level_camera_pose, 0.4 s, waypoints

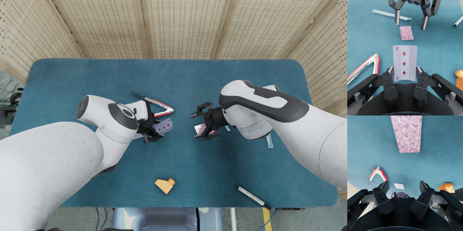R 101 759 261, -68 73 -4, 20 13 -97, 72. L -45 765 249, 60 80 7, 20 -6 -98, 49. Camera 856, 2 93 37, 100 -2 0
R525690315432573496520513403072 L489691312560580507520494402049

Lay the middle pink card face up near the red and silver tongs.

R535698317459591499530512405072 L493697315527596504528496404049
